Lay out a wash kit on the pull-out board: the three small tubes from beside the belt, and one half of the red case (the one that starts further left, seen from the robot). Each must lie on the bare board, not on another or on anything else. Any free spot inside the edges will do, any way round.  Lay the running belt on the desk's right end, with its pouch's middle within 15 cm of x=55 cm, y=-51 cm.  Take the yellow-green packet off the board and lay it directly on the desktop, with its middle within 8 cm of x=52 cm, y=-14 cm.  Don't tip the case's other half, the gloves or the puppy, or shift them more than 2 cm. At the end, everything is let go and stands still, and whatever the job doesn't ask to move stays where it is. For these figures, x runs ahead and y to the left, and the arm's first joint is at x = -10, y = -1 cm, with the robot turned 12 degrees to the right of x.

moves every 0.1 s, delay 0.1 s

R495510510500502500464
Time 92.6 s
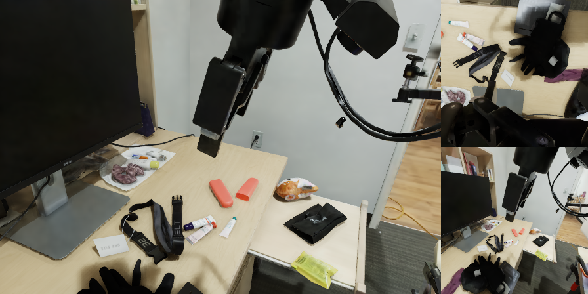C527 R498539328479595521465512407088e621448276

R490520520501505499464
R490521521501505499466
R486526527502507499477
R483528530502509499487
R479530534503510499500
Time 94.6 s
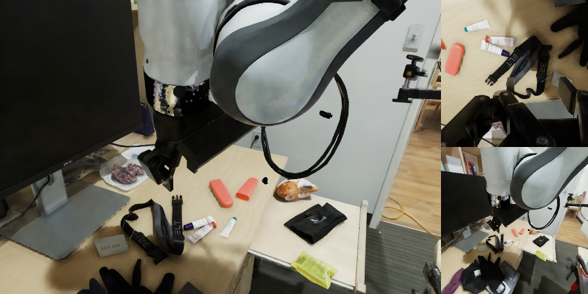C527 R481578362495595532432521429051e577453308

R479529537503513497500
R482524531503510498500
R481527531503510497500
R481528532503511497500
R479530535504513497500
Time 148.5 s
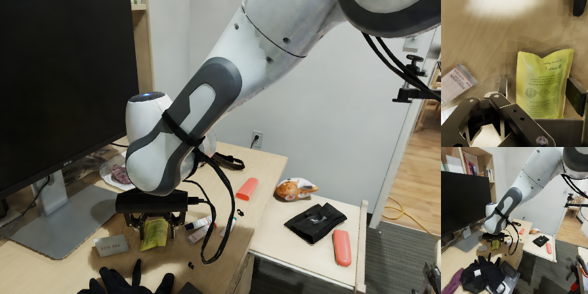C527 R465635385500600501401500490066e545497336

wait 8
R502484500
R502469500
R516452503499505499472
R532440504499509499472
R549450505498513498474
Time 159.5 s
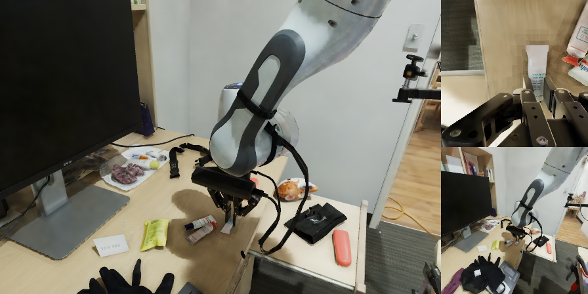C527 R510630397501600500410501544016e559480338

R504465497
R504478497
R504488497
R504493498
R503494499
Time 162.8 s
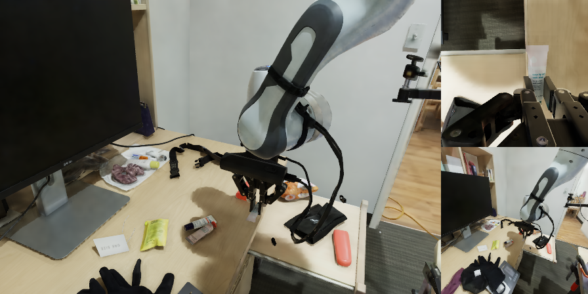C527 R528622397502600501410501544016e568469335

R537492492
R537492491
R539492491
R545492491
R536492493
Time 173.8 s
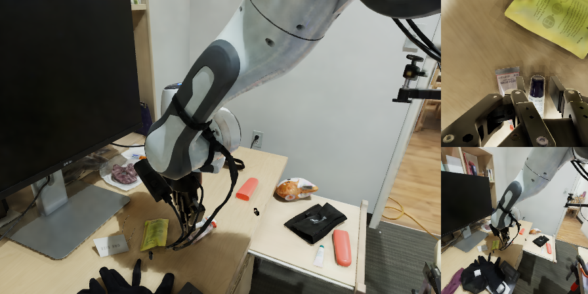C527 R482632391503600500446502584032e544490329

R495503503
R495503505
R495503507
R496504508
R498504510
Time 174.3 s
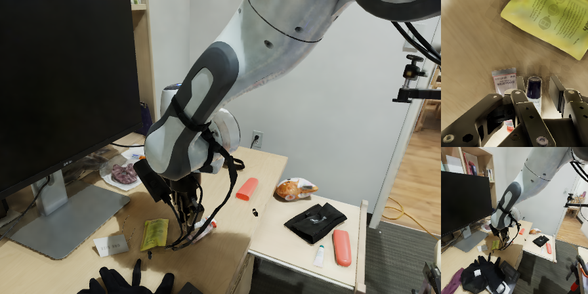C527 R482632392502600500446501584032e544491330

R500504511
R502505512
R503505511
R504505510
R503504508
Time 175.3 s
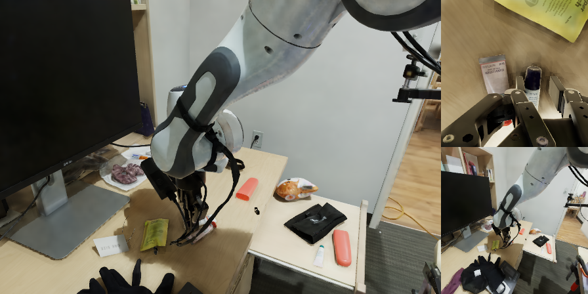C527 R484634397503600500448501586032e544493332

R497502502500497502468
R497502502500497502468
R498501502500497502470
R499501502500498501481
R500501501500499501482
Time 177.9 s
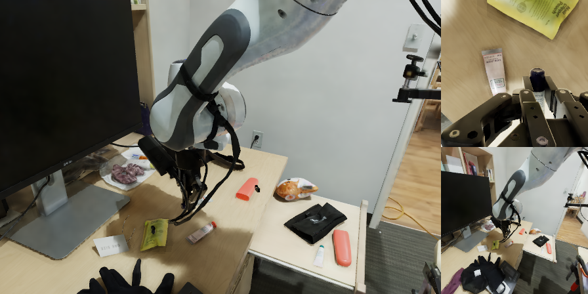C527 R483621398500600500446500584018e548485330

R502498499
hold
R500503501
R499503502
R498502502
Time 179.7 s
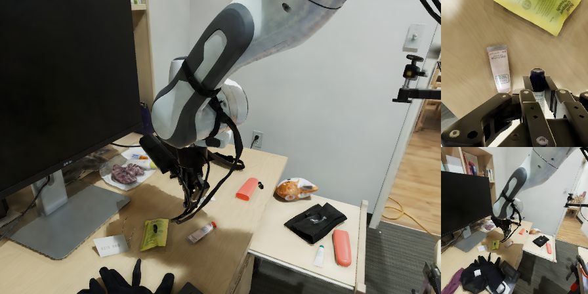C527 R484620397501600500446500584018e549483330

hold
hold
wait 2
R513500502500495500490
R525500504500490500490
R540500505500484500490
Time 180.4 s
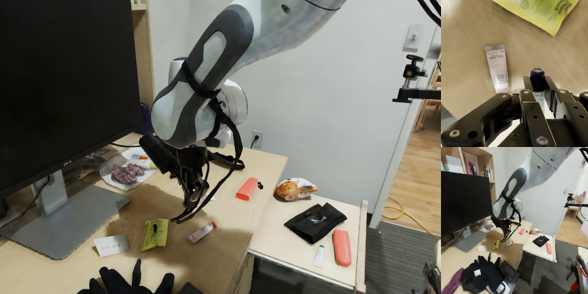C527 R485620399501600501444500583018e550483330

R550498504499480500490
R544495499498482500490
R545491496498479501490
R545489494498476501490
R537489492498480501490
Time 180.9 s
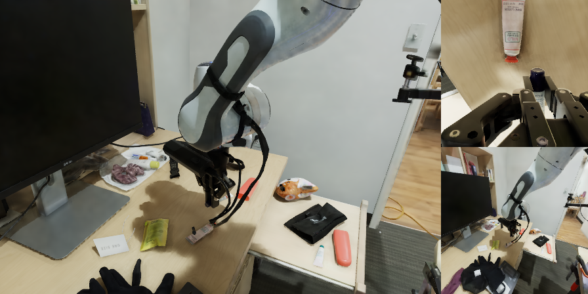C527 R500622404502600502428500569018e554481334

R541489493498479501490
R544489493499477502490
R549490494499473502490
R553490495499472501490
R554490495498471501490
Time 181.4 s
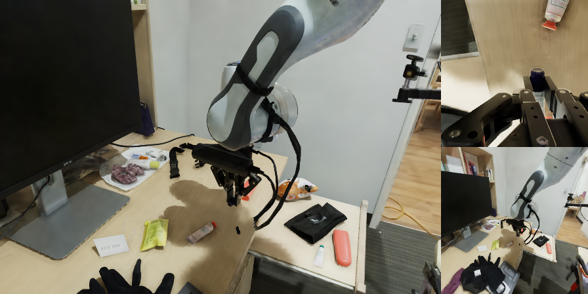C527 R513622406501600502413500550018e561477336

R553490495498471501490
R552490495499470501490
R552490495499470501490
R552494494499470501490
R552497494499471501490
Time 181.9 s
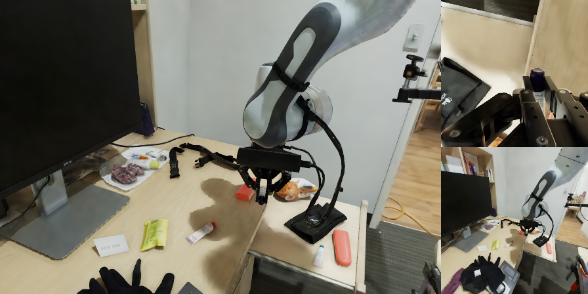C527 R533622409501600501401501515018e571473341

R538497493499478501490
R533507493499479501490
R529516493499478501490
R523517493500481501490
R518528494500482501490
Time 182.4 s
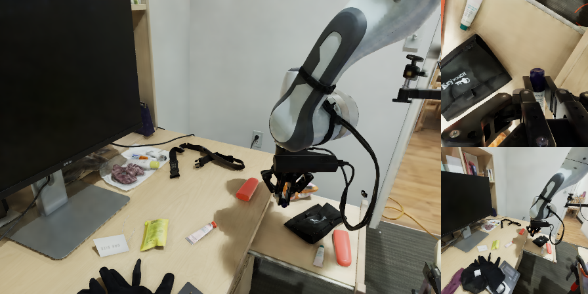C527 R545626410501600501400501492018e577472344

R512537494500483501490
R508539495499484501490
R505540496499489501490
R503536499499493501490
R501531502500495501490
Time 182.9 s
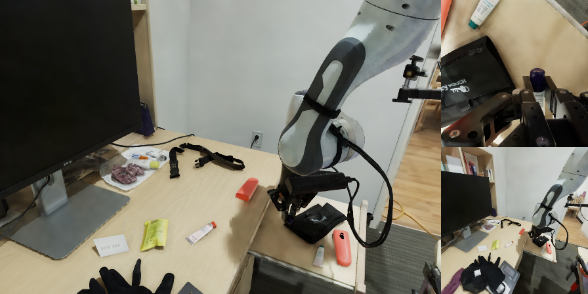C527 R549639408500600501403501476018e577480351

R501523502500496500490
R501519502500496500490
R501515502500497500490
R501513502500497500490
R502512502500497500490
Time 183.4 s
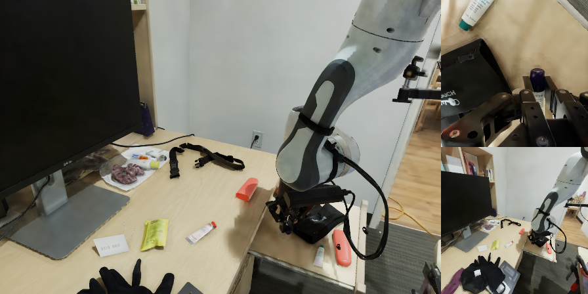C527 R548647408500600500403500476018e575486354

R502510501500497500490
R502509501500497500490
R502508501500497500490
R503506501500497500490
R503505500501497500490
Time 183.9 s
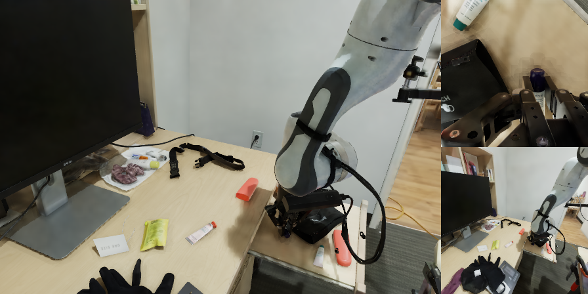C527 R548650409500600500403500476018e575489356

R503504500501497500490
R503503500500497500490
R503502500500497500490
R503502500500497500490
R503501500500497500514
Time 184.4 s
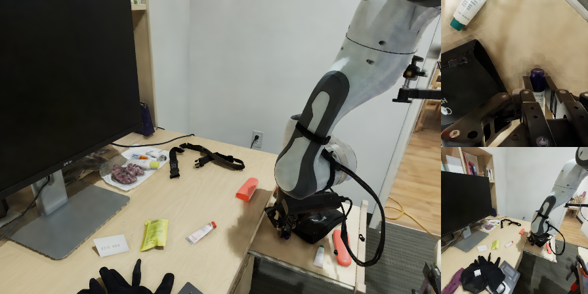C527 R548651409500600501403500476018e574490356

R503501500500497500511
R503501500500497500511
R503501500
R503500500
R503500500
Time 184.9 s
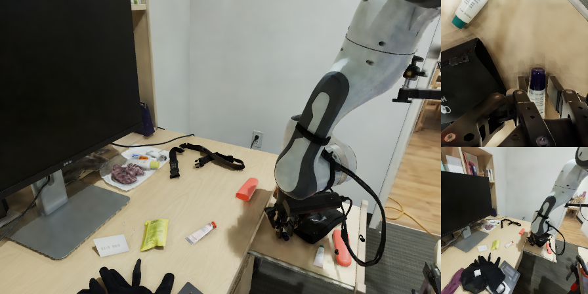C527 R548652409500600501404500473029e574490356

hold
hold
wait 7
R499485499
R499470499
R499448499500506500517
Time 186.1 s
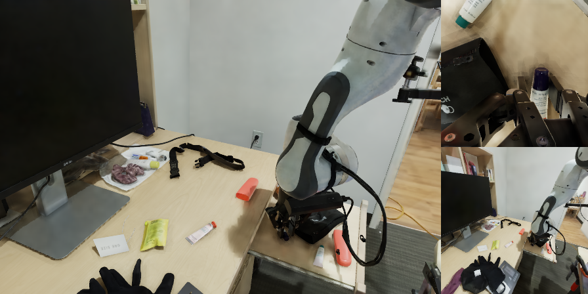C527 R549651409500600501404500473029e575489356

R500429497499511500517
R498420492498518499515
R495417488498523499505
R483428481498526498500
R473439476498527498500
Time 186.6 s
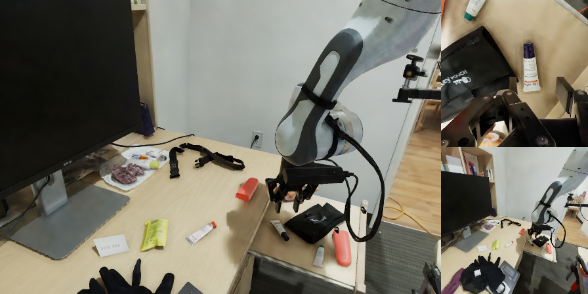C527 R546628412498600503400498492046e577475346

R464459473498527498500
R459473473498527498500
R470485478498522498500
R470491481498522498500
R468494484498523498500
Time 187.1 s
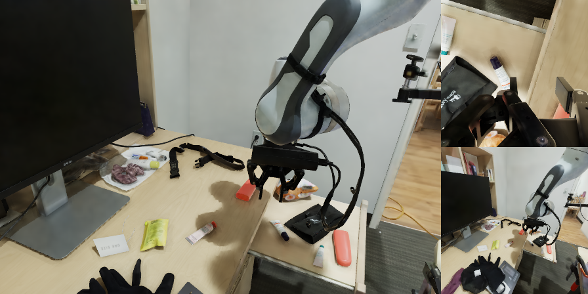C527 R533618405499600502402498517045e573468336

R474494488498519498500
R467494488498520498500
R463495489498522498500
R468497491498519498500
R463499490498520498500
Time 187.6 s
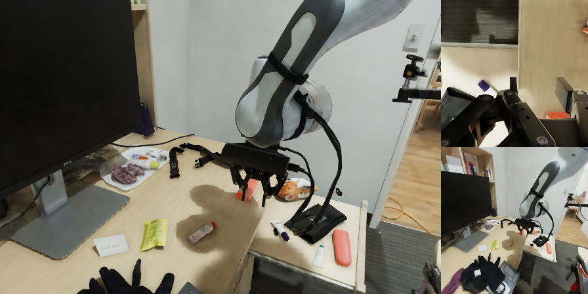C527 R521617399499600502408498540045e567468332

R461501490498521498500
R464501492498519498500
R463502491498518498500
R465503492499517497500
R468503493499516497500
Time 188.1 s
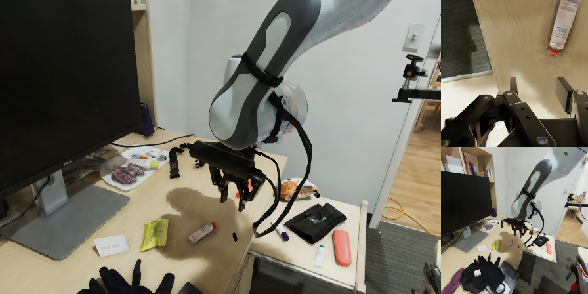C527 R508617394498600502418497558045e562470329

R471503494499515497500
R479502496498511498500
R483503498498510498500
R486504499498508497500
R487504498499508497500
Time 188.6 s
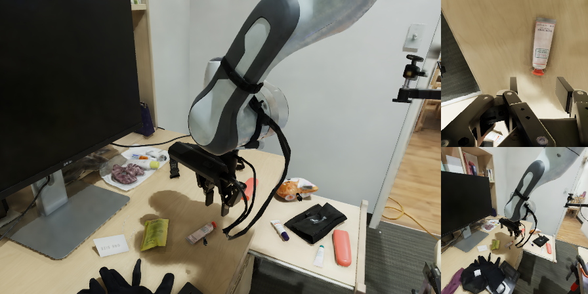C527 R500618392498600501426498567045e557473328

R487504497499507497500
R487504497499507498500
R487503497499506498500
R488503498499506498500
R490502499499506498500
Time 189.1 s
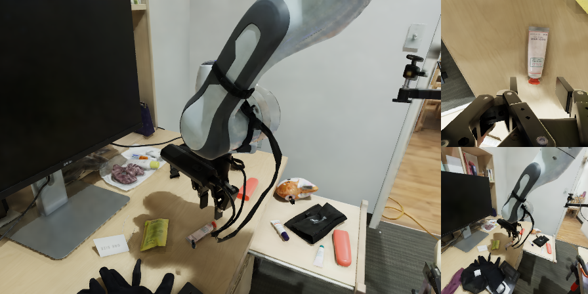C527 R496620391498600502430498571045e555475327

R493501499499505497500
R495500500499504497500
R496499500499503497500
R496499500499503498500
R497499499498503498500
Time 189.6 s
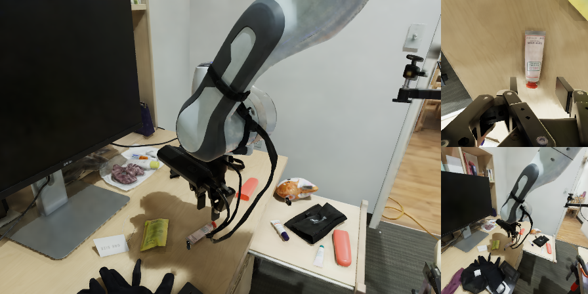C527 R495620390499600502431498573045e554476327

R497499499499502498500
R498500500
hold
hold
hold
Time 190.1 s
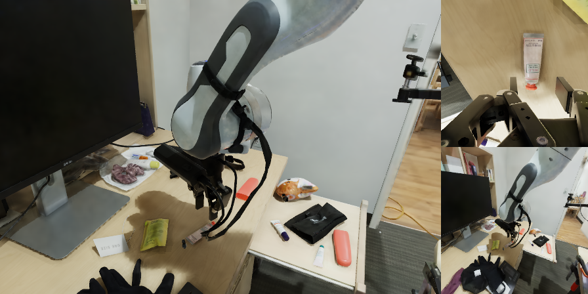C527 R494620390500600501433500574045e553476327

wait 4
R500508500
R500517501
R500526501
R499533502
R497532503
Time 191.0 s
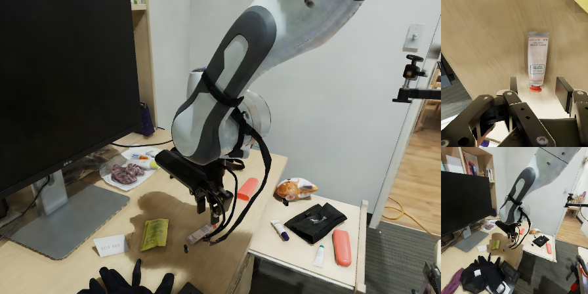C527 R495624390502600500433502574045e551478328

R495530503
R493522503
R493516503500500503500
R493510503500500504500
R493506503500500504500
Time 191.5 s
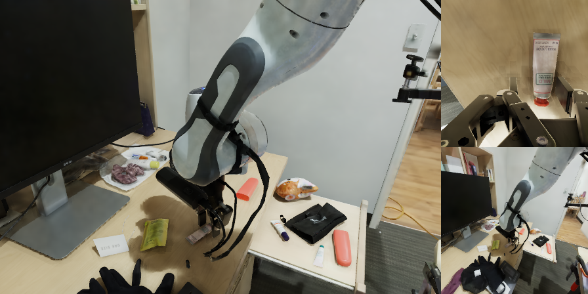C527 R496633390504600500432502574045e548484330

R494504502500500504500
R494503502500500504500
R495503501500500504500
R495504501500500503500
R495504501500500503500
R496504501
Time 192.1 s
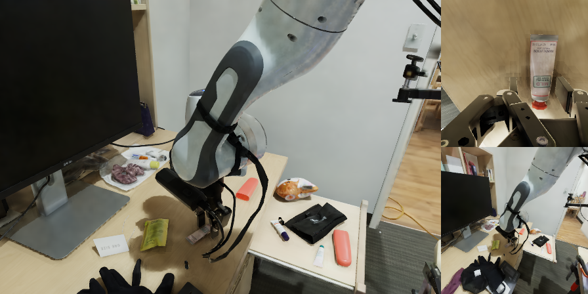C527 R495634390503600501433502574045e548485330

R496503501500500503460
R496502501500500503460
R497501501500500503460
R497501501500499502467
R499501500500499502477
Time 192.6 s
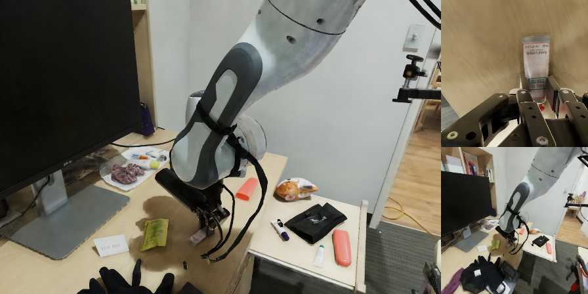C527 R494634391502600501433501574022e548486331

R499501500500499501479
R499501500500499501479
R499501500500499501479
hold
hold
hold
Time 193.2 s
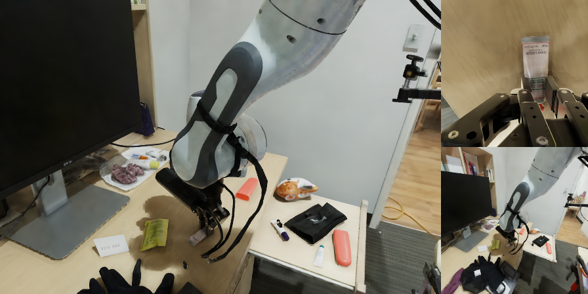C527 R494634391501600500433501574020e548485331

hold
R499493500
R499486500
R499473500
R500460499
R502454497
R507453495
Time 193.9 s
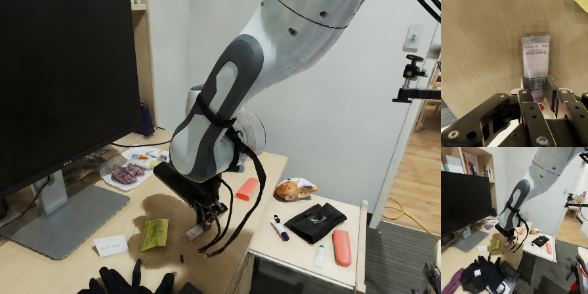C527 R491629392499600502433498574020e549483330

R511464492498499498490
R514476491499499497490
R514486490499499496490
R514491490499499496490
R513492491499499496490
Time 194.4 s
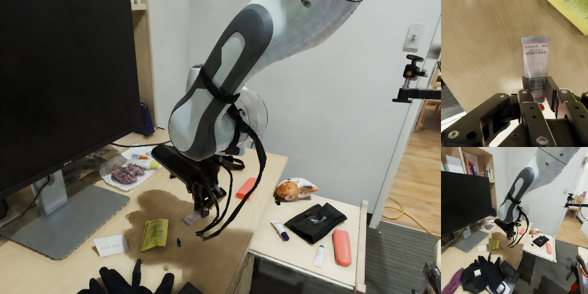C527 R491622393498600501433497574020e552478328

R512492492499499496490
R510491494500499497490
R506492496
R504495498
R502498499
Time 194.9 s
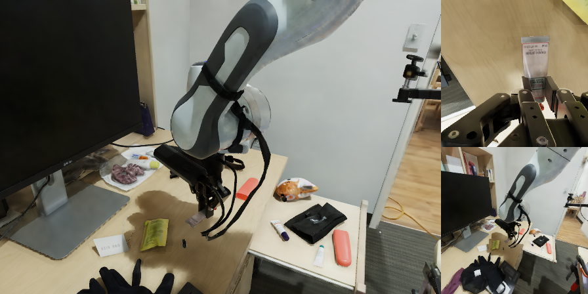C527 R494619390501600501432500573020e553476327

hold
R500502501
R499502501
R498502501
R498502501
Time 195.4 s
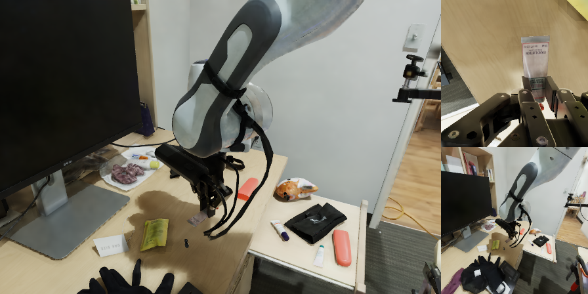C527 R495619390501600501432500573020e553476326

R498502501
R498502501
R498502501
R498502501
R498502501
R498502502
R498502502
R498502502
R498502502
R498501502
R498501502
R498501502
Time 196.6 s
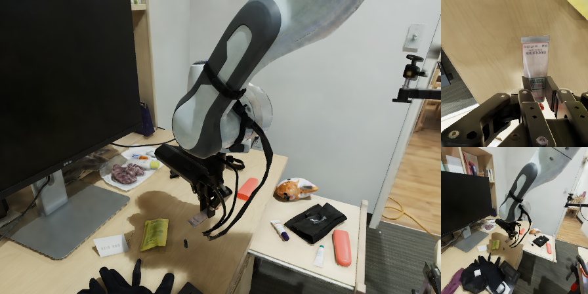C527 R495619390501600501433500574020e553476326

R498501501
hold
hold
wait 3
R510499502499492500490
R520500503499484500490
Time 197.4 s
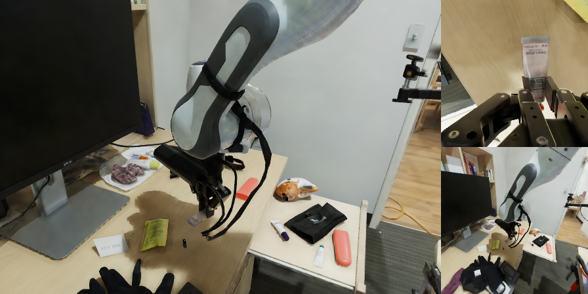C527 R494620391501600501432500573020e553476327

R528500505499477500490
R534499504499473501490
R535497502499471501490
R534494499499470501490
R533491497499470501490
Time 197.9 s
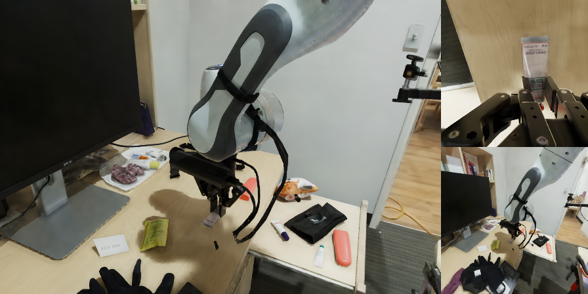C527 R503622395501600501413500550020e556476331

R531489496499470501490
R531489496499470501490
R531489496499470501490
R531490496499470501490
R530490496499470500490
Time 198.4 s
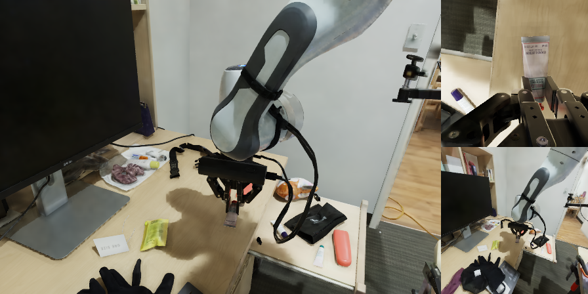C527 R511622397501600502402500521020e562473334

R530491496499469500490
R529491496499469501490
R529491496499470501490
R530491496499470501490
R531492497500470500490
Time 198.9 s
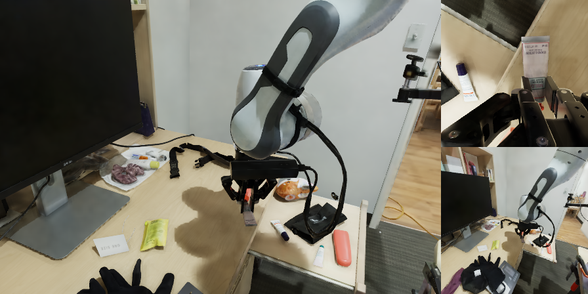C527 R520622398500600501402501482020e568471337

R530493497500470500490
R530495496500470500490
R529496496499469501490
R528500496499469501490
R528502497500470501490
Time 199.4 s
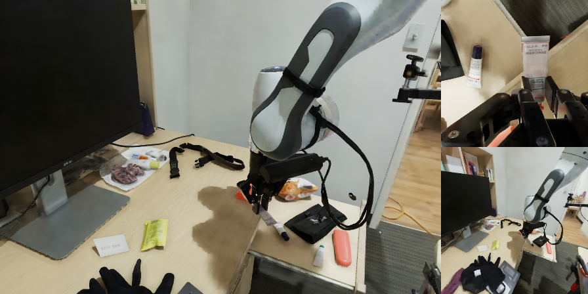C527 R528624400500600501414500448020e573471340

R526507497500470500490
R523512497500470500490
R518518496499470500490
R515523497499470501490
R511530497499470501490
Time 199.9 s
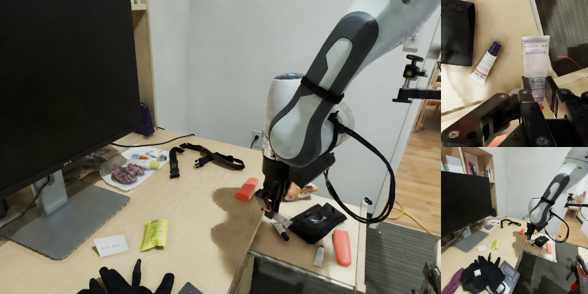C527 R535628400501600501437501422020e577473344

R508534498499471501490
R505538499500479501490
R502538502500487501490
R501535503500493501490
R502526505500495500490
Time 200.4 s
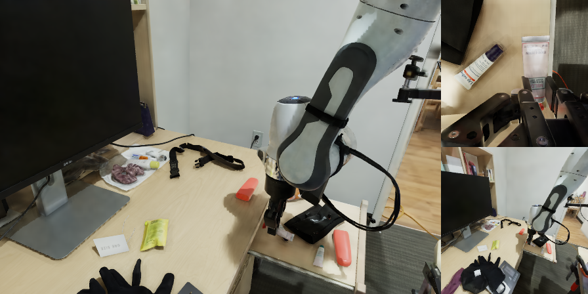C527 R536639398499600500455500411020e577479350

R503521506501496500490
R503517506501496499490
R504515505501496499490
R504514504501496499490
R504511504501496499490
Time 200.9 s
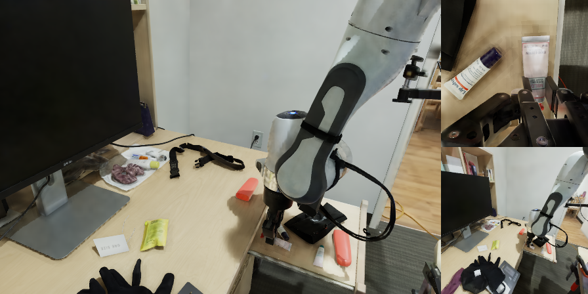C527 R536647398499600499456499410020e575486354

R504510504501496499490
R504510504501497499490
R504508504501497499490
R504507504501497499490
R504505504501497499490
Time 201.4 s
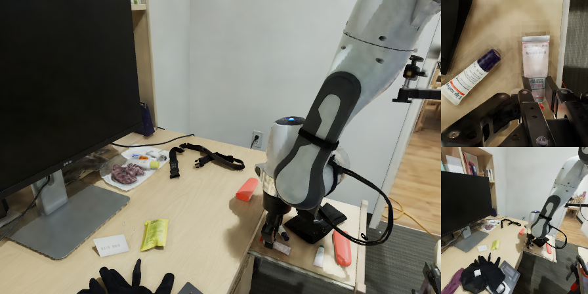C527 R536650398499600499456499410020e574489355

R505504504502497499490
R505503504502497499490
R505503503501497499490
R504502502501497499514
R504501503501497499511
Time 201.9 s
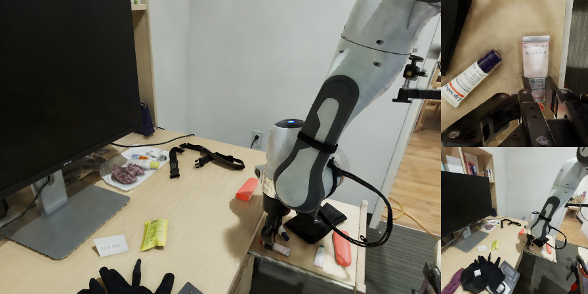C527 R536652399499600499456499410020e573490356

R504500503501497499511
R505500503501497499500
R504500502501497500500
R503500501
R502500500
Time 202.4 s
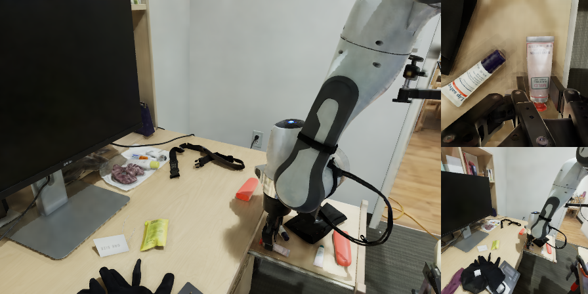C527 R537652400499600500458500409031e573490356

R502500499
R501500498
R501500498
R500500498
R501500498
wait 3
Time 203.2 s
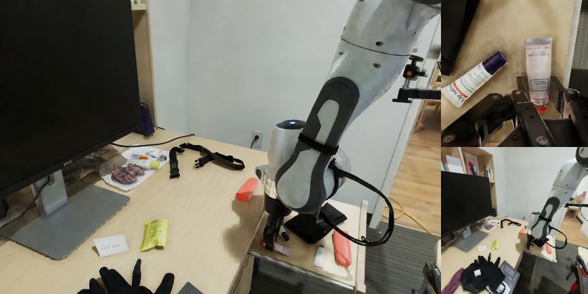C527 R537652399499600501459500409031e574488355

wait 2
R500487500
R500475500
R500456500
R501440498
R502429495
R505423493497501498500
R507423492497501498500
